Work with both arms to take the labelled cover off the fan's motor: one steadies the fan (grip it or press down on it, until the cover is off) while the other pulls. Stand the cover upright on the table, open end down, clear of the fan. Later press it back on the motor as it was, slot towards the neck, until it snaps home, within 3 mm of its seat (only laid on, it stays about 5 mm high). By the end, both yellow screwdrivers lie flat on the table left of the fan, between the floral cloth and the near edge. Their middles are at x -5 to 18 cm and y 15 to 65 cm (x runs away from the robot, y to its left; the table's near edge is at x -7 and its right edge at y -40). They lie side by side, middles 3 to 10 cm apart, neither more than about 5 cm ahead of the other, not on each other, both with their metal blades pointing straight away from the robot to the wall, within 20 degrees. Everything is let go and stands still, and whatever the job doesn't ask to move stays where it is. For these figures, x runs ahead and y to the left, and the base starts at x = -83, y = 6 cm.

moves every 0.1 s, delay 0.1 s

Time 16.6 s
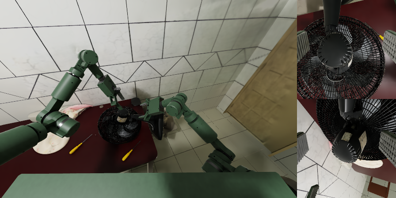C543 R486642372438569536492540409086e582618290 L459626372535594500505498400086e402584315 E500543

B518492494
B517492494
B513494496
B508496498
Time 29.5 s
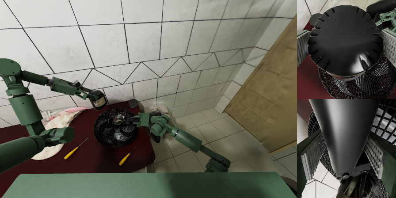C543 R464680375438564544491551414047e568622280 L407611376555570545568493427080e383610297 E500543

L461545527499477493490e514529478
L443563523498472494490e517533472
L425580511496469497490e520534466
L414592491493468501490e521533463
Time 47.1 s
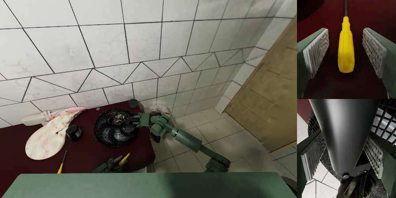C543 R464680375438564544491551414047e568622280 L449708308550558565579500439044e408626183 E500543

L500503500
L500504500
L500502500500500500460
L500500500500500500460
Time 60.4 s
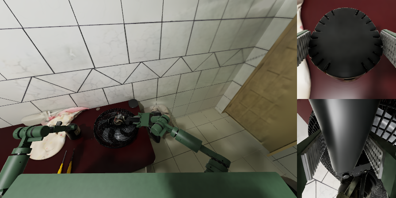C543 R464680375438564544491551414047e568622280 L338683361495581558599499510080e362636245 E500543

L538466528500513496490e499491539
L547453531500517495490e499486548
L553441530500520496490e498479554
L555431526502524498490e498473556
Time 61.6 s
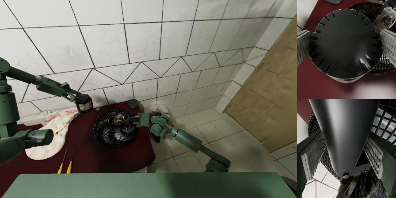C543 R464680375438564544491551414047e568622280 L389609369541583538562504422080e360600295 E500543

L501491498501503501490e500494503
hold
hold
hold
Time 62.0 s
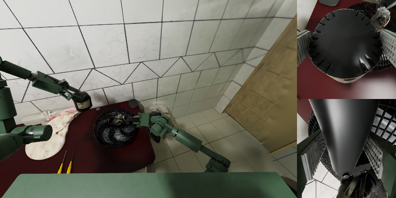C543 R464680375438564544491551414047e568622280 L389607369541583537561505421080e361597298 E500543

hold
L510503502499502500490e505500502
L536512507497509500490e517498509
L566521510495517501490e532495517
L587527507493521503490e543490521
L597529500493524506490e551485522
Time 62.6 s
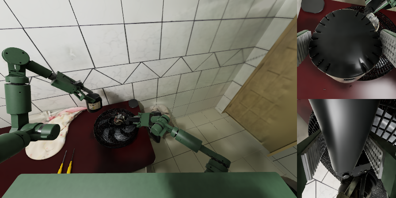C543 R464679375438564544491551414047e568622280 L415616372546586521542500409080e373595303 E500543

L595528493495525508490e553482519
L582524489497522509490e549481514
L561519488499517508490e540484508
L535510492500510505490e524490504
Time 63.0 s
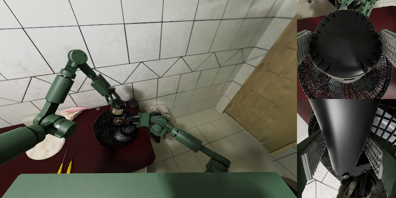C543 R464680375438564544491551414047e568622280 L450627369538592502510498401080e391589310 E500543

L512503497500504502490e509495502
hold
hold
hold
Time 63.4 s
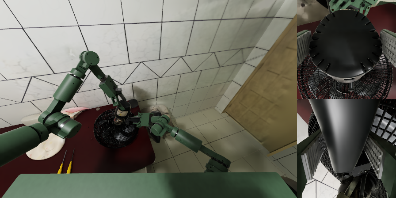C543 R464680375438564544491551414047e568622280 L453628368537593500506498400080e395588310 E500543

hold
L498505499
L496510499500499500490
L495512499
L494513499
L494513499
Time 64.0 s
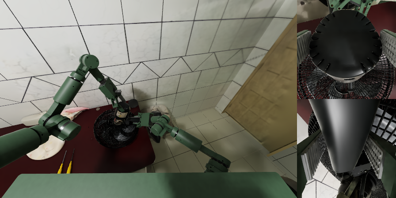C543 R464680375438564544491551414047e568622280 L451633368537593501507498400080e394591309 E500543

L494513499
L494513499
L494513499
L494513499
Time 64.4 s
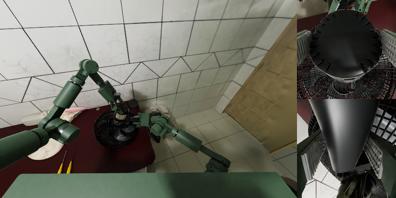C543 R464680375438564544491551414047e568622280 L449639367537593501507498400080e392595308 E500543

L497507500
L497507500
L495511499
L494513499
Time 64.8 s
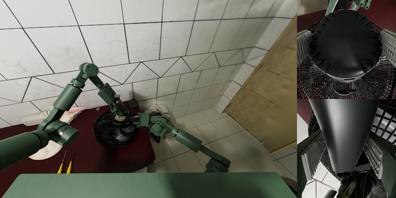C543 R464680375438564544491551414047e568622280 L447643367537593501507498400080e390598306 E500543

L494513499
L494513499
L495513499
L497507499
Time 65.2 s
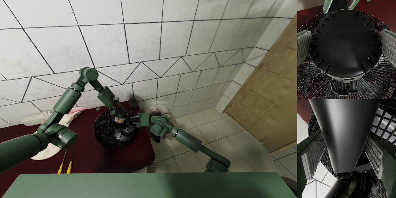C543 R464680375438564544491551414047e568622280 L445648367537593501507498400080e388600305 E500543

L496507499
L495511499
L497507499
L497506499
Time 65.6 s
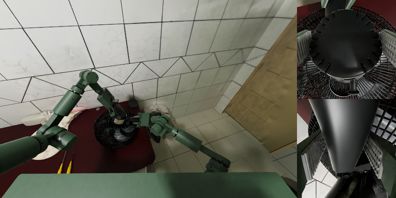C543 R464680375438564544491551414047e568622280 L443651367537593501507498400080e387603303 E500543

L497508500
L497507500
L497506499
L497506499
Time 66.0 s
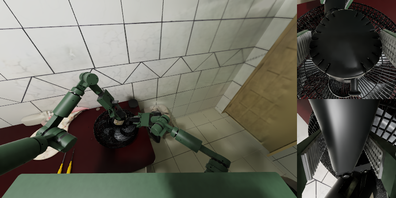C543 R464680375438564544491551414047e568622280 L442654367537593501507498400080e386604303 E500543

L498505499
L498505500
L498505499
L498502499
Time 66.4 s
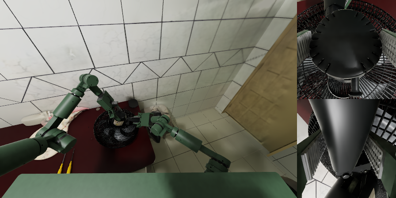C543 R464680375438564544491551414047e568622280 L442656367537593501507498400080e386605302 E500543

L499502499
L499502499500500500514
L499501499500500500507
L499501499499500501506
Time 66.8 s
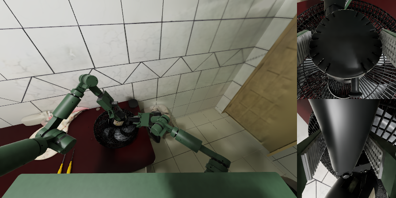C543 R464679375438564544491551414047e568622280 L441656366537593501507498400082e386605302 E500543

hold
hold
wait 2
L503495501
L505489501
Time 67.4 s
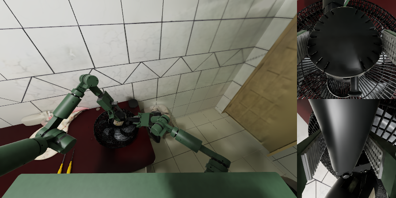C543 R464679375438564544491551414047e568622280 L442655367536593500507498400083e386604303 E500543

L506487501
L506487501
L504490500
L504490501
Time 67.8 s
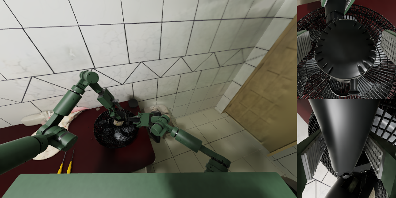C543 R464679375438564544491551414047e568622280 L444651367536593500507498400083e388601304 E500543

L505488501
L505487501
L505488502501500501500
L503494501
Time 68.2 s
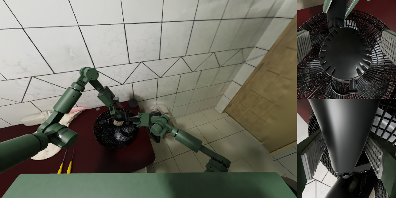C543 R464679375438564544491551414047e568622280 L446645367536593501507498400083e389599305 E500543

hold
hold
hold
R500500500500500500540
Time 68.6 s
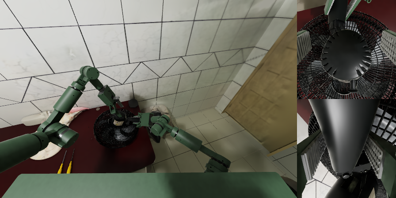C543 R464679375438564544491551414047e568622280 L446645367536593501507499400083e390599306 E500543

R500500500500500500540
R500500500500500500537
R500500500500500500519
R500499500500500500505
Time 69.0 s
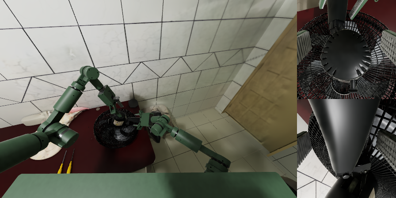C543 R464680375438565544491551414084e569622280 L446645367536593501507498400083e390599306 E500543

hold
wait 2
R504496497
R507492494
R508492494
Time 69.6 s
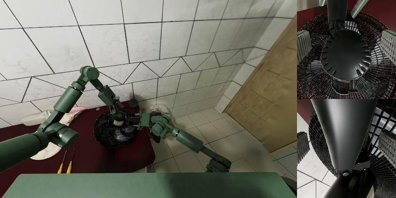C543 R465678374438565544491551414084e570623279 L446645367536593501507498400083e390599306 E500543

R509492494
R506495496
R505494497
R507491495
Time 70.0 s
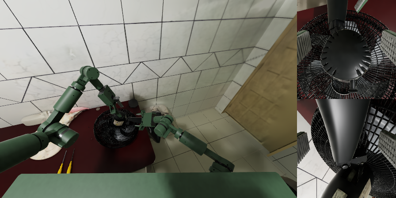C543 R468675372438565544491551414084e573626277 L446645367536593501507498400083e390599306 E500543

R509491494
R509492494
R508492494
R508491494
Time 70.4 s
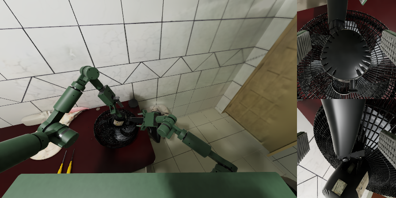C543 R472671369438565544491551414084e577628276 L446645367536593501507498400083e390599306 E500543

R509491494
R507493495
R503497498
hold
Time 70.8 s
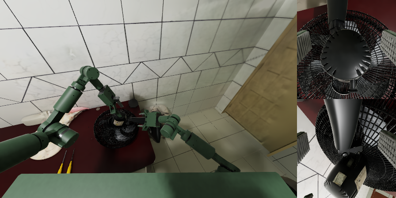C543 R475668367438565544491551414084e579630275 L446645367536593501507498400083e390599306 E500543

hold
hold
hold
hold
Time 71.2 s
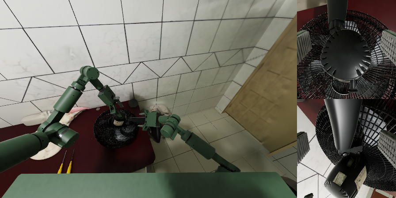C543 R475668367438565544491551414084e579630274 L446645367536593501507498400083e390599306 E500543

hold
hold
hold
hold
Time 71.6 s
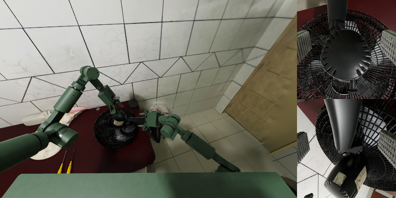C543 R475668367438565544491551414084e579630274 L446645367536593501507498400083e390599306 E500543

hold
hold
hold
hold
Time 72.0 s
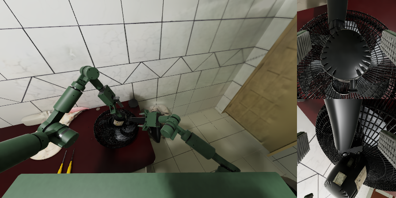C543 R475668367438565544491551414084e579630274 L446645367536593501507498400083e390599306 E500543

done
